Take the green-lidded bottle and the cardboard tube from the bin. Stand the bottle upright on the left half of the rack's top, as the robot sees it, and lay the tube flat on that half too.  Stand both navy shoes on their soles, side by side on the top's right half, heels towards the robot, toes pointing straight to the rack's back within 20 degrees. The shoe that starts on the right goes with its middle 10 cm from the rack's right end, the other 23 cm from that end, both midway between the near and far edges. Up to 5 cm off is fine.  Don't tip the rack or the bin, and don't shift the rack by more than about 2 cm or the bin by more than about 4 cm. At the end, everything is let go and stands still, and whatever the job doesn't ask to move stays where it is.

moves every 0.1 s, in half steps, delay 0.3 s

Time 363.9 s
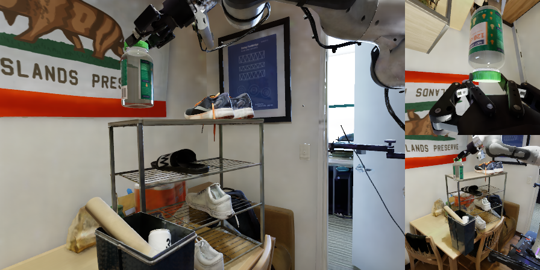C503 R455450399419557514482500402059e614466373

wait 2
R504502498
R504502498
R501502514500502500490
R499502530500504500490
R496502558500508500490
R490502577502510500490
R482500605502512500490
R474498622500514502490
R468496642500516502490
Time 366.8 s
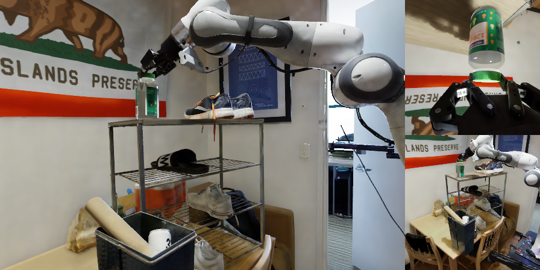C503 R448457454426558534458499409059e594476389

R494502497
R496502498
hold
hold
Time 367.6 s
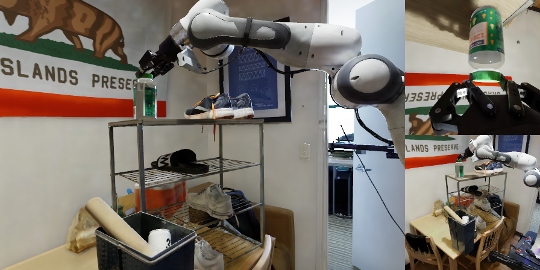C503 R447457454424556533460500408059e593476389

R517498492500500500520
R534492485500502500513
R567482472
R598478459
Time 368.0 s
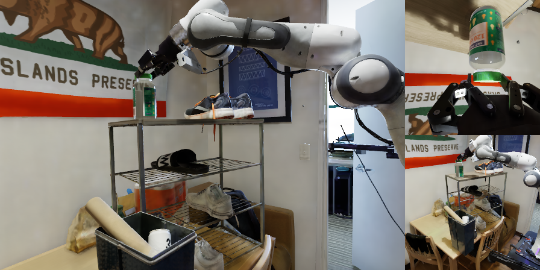C503 R446457453424556533460500408069e593476389

R615488437
R620504419
R599538397499506494500
R576568379497508494500
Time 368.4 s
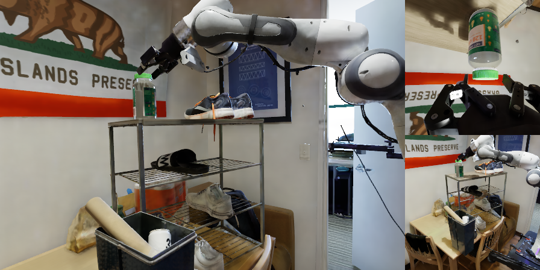C503 R450455451424555533460500408077e598473387

R552596360497512494500
R539610349497514494500
R531622348499516494500
R526624354499516494500
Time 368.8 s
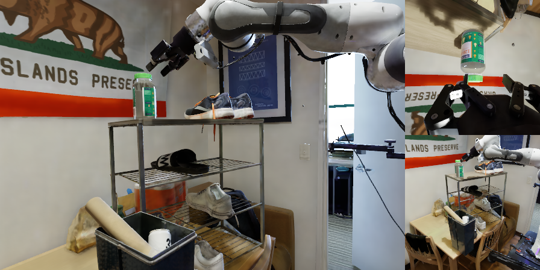C503 R459456440424557533460500408077e611467379

R521630369498516496500
R513634385498516496500
R501644406500516498500
R490650421500516498500
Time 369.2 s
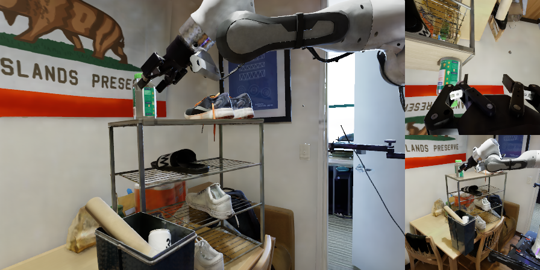C503 R459473416429561534456499410077e618465373

R476656439500514498500
R464660454498514498500
R457652468498512500500
R452642473498512500500
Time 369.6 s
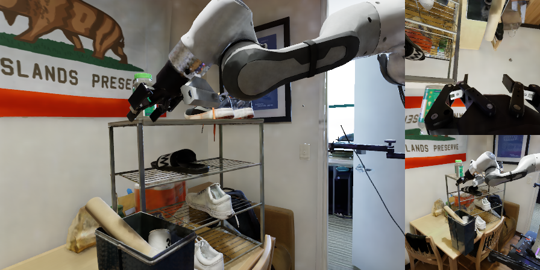C503 R457499398434565538450500413077e617465370

R456618478498510502500
R462596478500508502500
R468560483500506504500
R473536487501506506500
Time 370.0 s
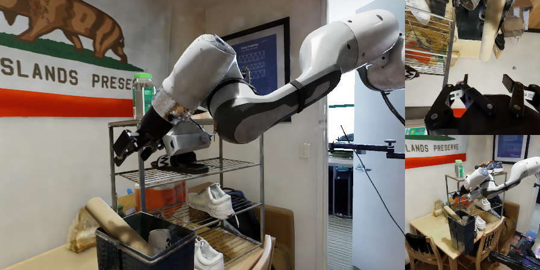C503 R451524392439568541445501416077e608468373

R482508494501506506500
R490492499501504506500
R496484502503504506500
R498482502503504506500
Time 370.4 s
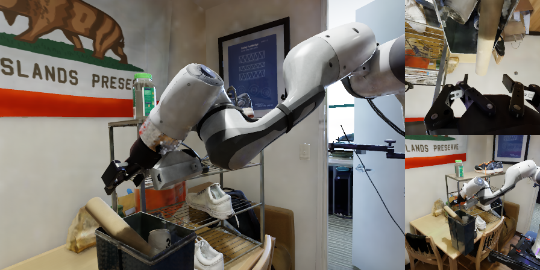C503 R447537389441569541444501417077e600470375

R500482502503504506500
R500484502504504504500
R502486502
R504490500
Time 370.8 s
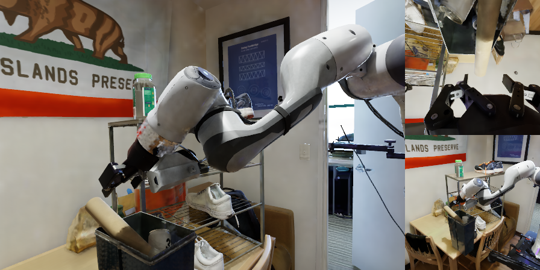C503 R446538389440569541443500418077e599471376

R506494501
R506498503
R506498503
R506498503
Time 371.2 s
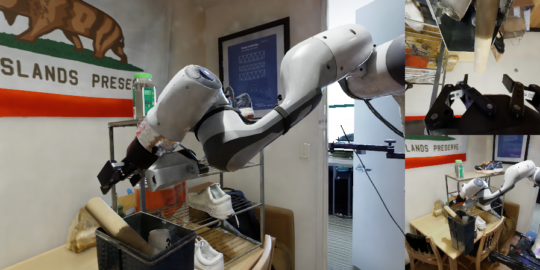C503 R445536389439567542443499418077e599471376

R504498502
R504498502
hold
hold
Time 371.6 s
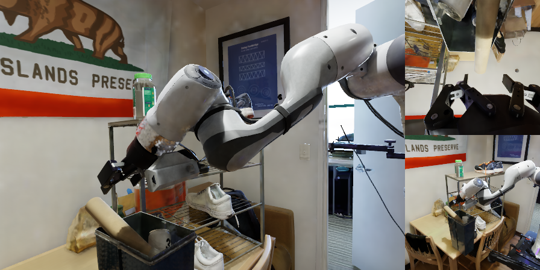C503 R446536389440567543442500418077e599471376

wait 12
R494512503
R487526507
R473550513
R458570518
R446586523
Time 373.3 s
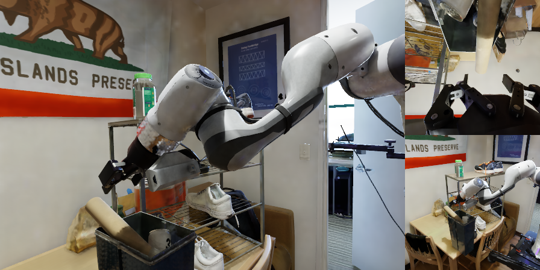C503 R446536389440567543442500419077e599471375

R433594524
R430580521495498506500
R428568517495498506500
R435550510497498506500
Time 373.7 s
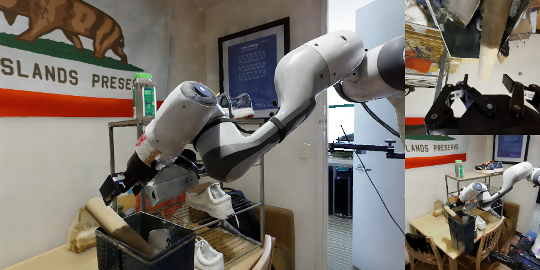C503 R445546393442568545441503419077e595473377

R441536504497498506500
R452522497499498506500
R460512494
R467506493
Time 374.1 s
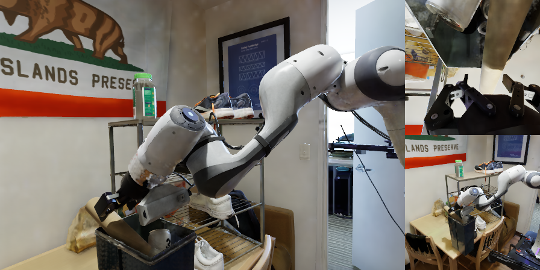C503 R440556397442568544441502419077e588477381

R471506493
R475506493
R478508494
R484508496
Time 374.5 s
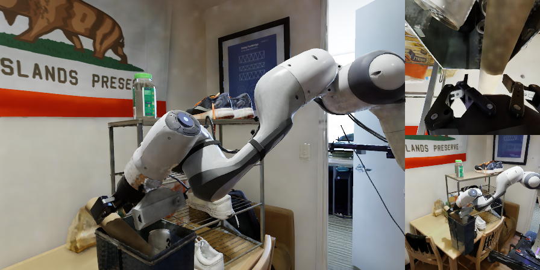C503 R437557397441568544441502419077e586479381

R490504499
R496500500
hold
R502496500
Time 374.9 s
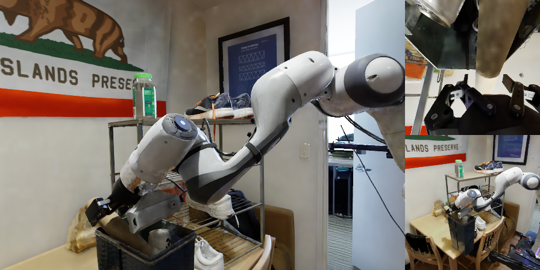C503 R435558396440567543442500419077e584480381

R504498500
R504498500
R504500500
R504500500
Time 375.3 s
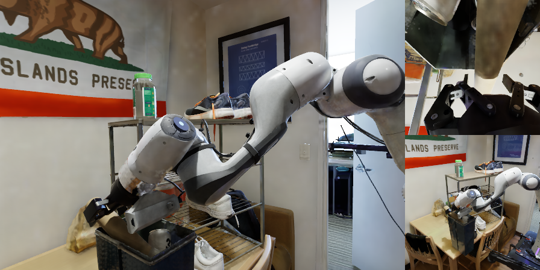C503 R434558396440567543442500419077e583481381

R504498500
R504500500
R504500500
R504498500500500500460
R504498500500500500460
R504498500500500500460
R504498500500500500460
R504498500500500500460
R504498500500500500460
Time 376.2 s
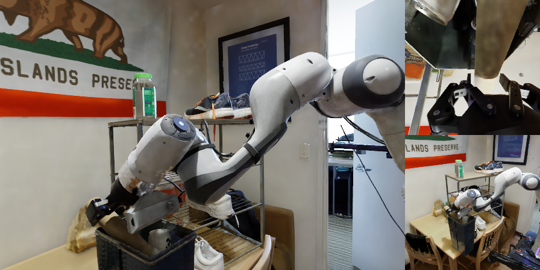C503 R434558396440567543442500419061e583481381

R491490509500500500460
R480484518500500498460
R461466530500500498460
R444454539498500498460
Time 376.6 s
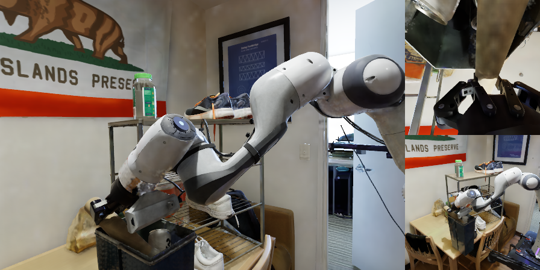C503 R434558396439567543442500419040e583481381

R451434531
R462422520
R486402495501500494490
R509384473501500494490
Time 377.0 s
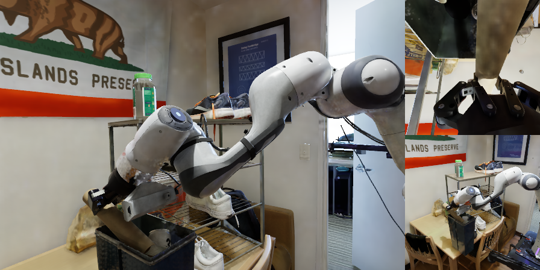C503 R430551400438566543442499419040e583481382

R530376457501500492490
R547372448501500492490
R551388453501500492490
R548406457501498490490
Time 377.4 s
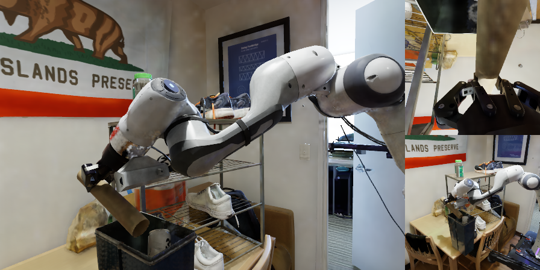C503 R427538400438565543442498419040e584481381

R539438470501498490490
R530462477501498490490
R519488488499500490490
R513504493499500490490
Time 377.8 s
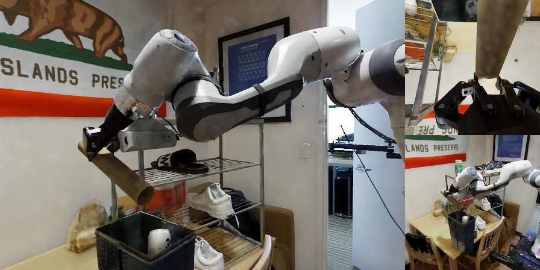C503 R434516392437564543441497419040e592475377

R508512497499498490490
R508514497499498490490
R506514497499498490490
R506512497499498490490
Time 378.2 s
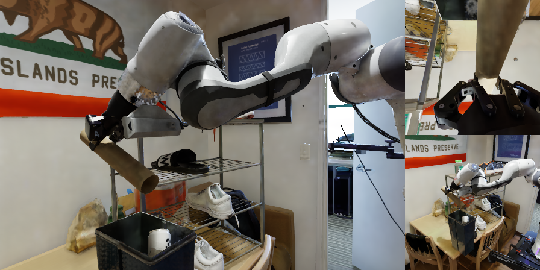C503 R436511390437564544441498419040e594473376

R504510496499498492490
R502504498
hold
R498498502
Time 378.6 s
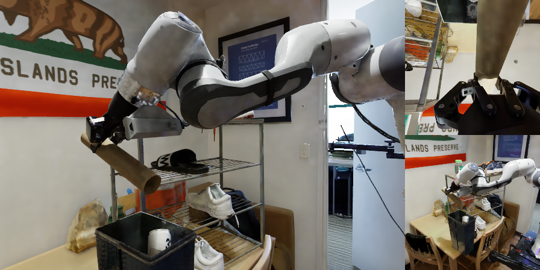C503 R437512389439566543442499419040e594473376

R496496502
R496496502
R496498502
R496500502
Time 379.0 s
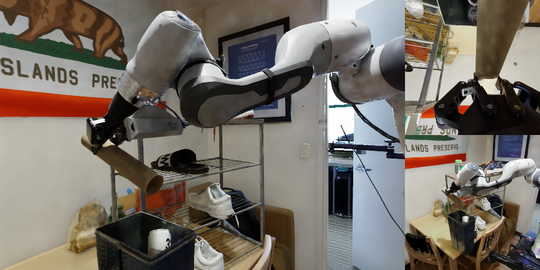C503 R437513389440568543442500418040e594473376

R496502502
R496502500
R496502500
R496502500
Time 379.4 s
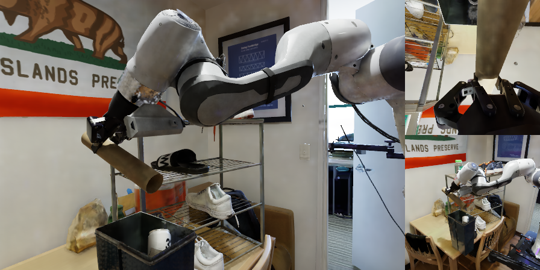C503 R437512389440567543442500419040e594473376

hold
hold
hold
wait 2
R513490507
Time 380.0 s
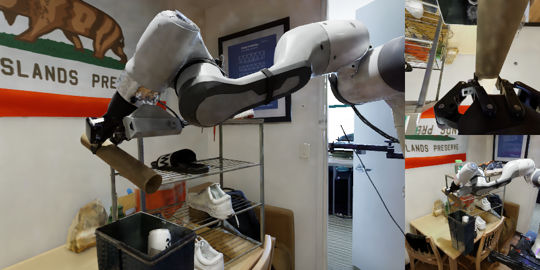C503 R437513389440568543442500419040e594473376

R525482514
R547466529502502500490
R568450541502504502490
R597434554
R620426564504506502490
R637416574504506502490
R649414581504506502490
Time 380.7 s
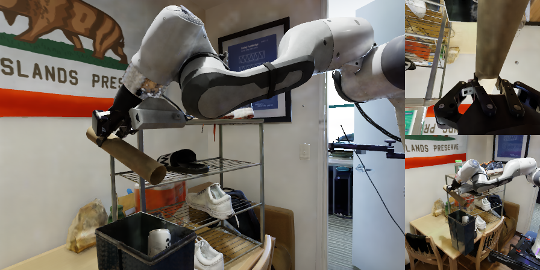C503 R440508394440568543441499419040e598472376

R655412584504506502490
R657414584504506502490
R652416589504506504490
R648420593504506502490
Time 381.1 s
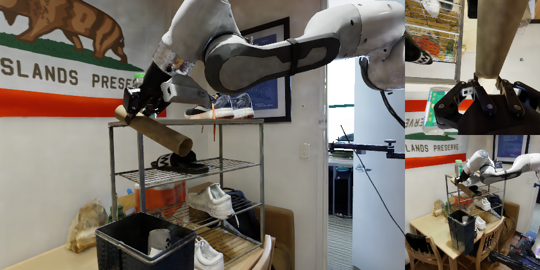C503 R453496403441568544439500420040e610467373

R628424611502508502490
R608430623502508502490
R571442642502508502490
R539450655500508500490
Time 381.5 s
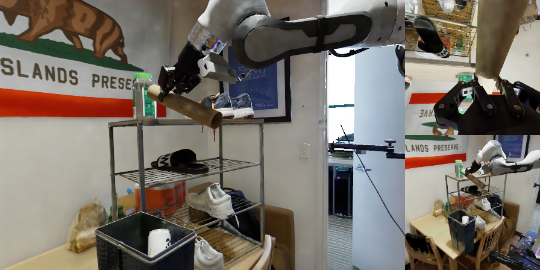C503 R472480416441566546438500422040e625464368

R496460662500508500490
R463466667500506502490
R437474671500506502490
R425478673500506502490
